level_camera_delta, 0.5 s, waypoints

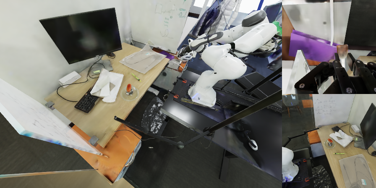R 470 772 1112, -49 83 27, -49 0 -87, 24. Camera 801, 0 82 57, 100 0 0

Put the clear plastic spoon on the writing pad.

R546627565494500489476
